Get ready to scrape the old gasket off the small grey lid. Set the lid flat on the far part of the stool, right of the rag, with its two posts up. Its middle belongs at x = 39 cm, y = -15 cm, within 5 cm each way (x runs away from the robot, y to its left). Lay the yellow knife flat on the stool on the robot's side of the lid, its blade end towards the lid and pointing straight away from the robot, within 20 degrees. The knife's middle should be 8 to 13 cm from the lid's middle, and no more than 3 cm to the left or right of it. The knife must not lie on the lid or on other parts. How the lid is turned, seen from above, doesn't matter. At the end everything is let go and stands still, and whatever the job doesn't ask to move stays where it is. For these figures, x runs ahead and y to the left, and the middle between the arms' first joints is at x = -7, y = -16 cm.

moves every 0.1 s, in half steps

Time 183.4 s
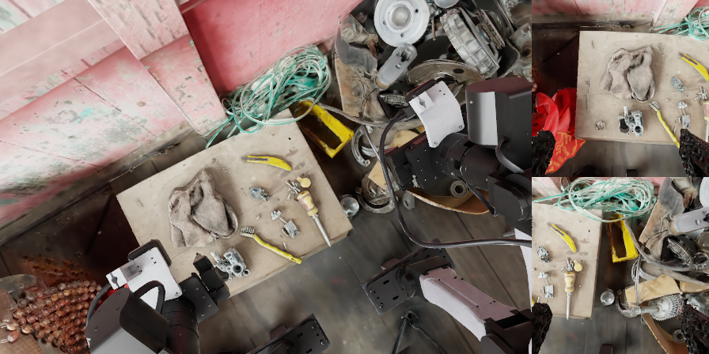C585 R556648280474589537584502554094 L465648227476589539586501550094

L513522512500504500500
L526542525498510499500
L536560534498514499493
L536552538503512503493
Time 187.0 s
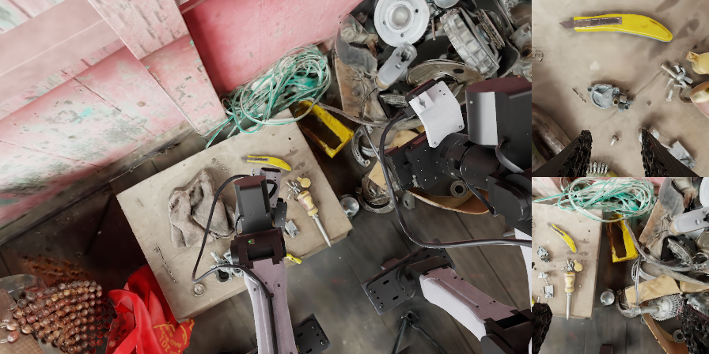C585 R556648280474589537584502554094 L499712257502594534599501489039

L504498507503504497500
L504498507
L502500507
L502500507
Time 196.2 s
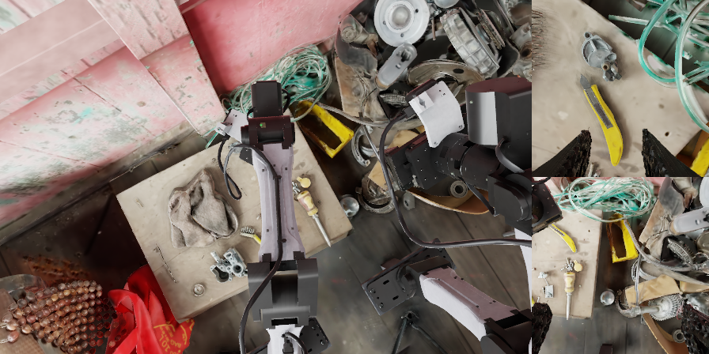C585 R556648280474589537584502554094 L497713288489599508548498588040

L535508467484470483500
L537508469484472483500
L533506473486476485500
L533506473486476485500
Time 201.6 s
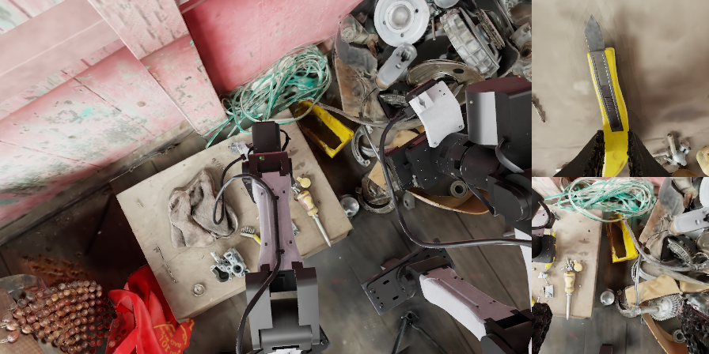C585 R556648280474589537584502554094 L502726267500600496589502545019

L487492509506506502490
L488496507506502502490
L486498504
L486500504
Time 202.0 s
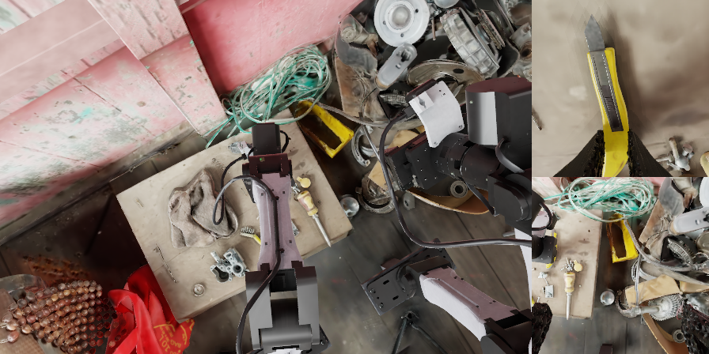C585 R556648280474589537584502554094 L502727267500600497590501543019

L486500506
L486504504
L486504504
L486502504
L487502502
L486502504
L486502504
L486502504
L489502503
L489502503
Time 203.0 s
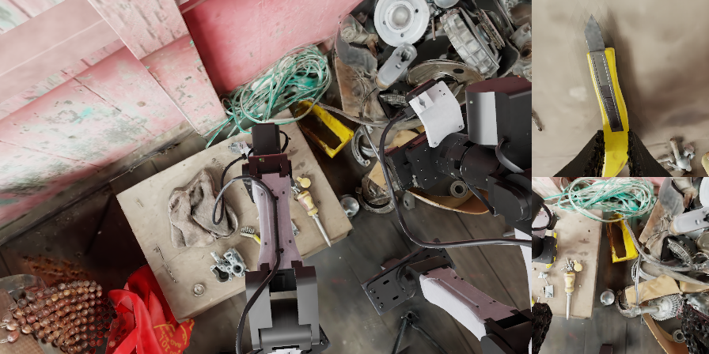C585 R556648280474589537584502554094 L502727267500600497591501542019

L489502503
L491502503
L491502503
L491502503
L491502503
L491500503
L491500503
L491500503
L491500503
L491502503502498501520
L491500503502498501520
L491500503500498500517
L498496501
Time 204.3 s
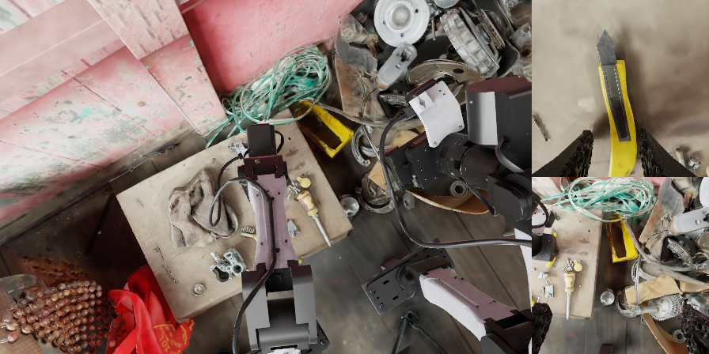C585 R556648280474589537584502554094 L500728268500600499590500543038

L504496499
L504492501
L504468501
L502442501
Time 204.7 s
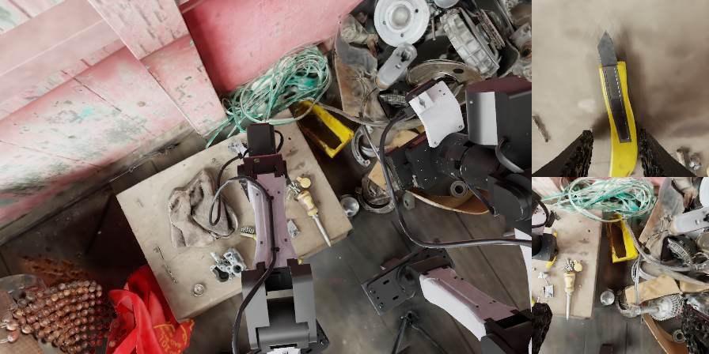C585 R556648280474589537584502554094 L500728268500600499590500543038

L499410496507500504509
L498386487516500509509
L494362479526500512516
L490354472530500518512
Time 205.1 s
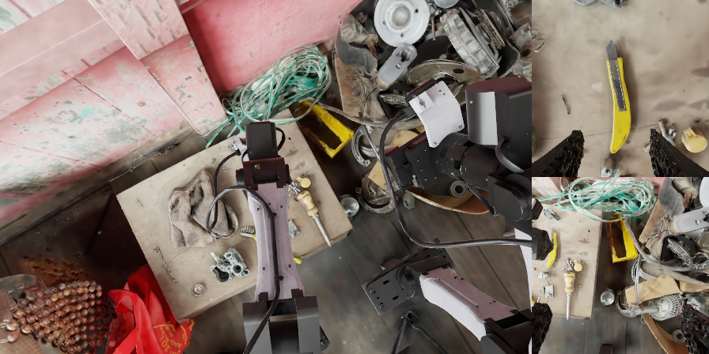C585 R556648280474589537584502554094 L499713269498600509590498543054

L490378465526500516514
L490404464520500517508
L495444469509500511500
L497470476503500509500
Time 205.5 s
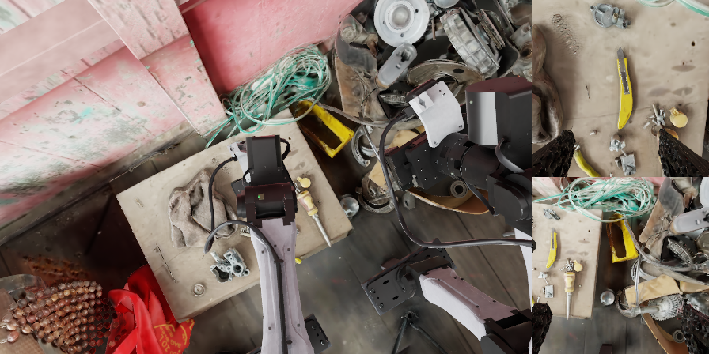C585 R556648280474589537584502554094 L498699267492598521590498543064

L500484481500500506500
L501488482
L501486484
L501486484
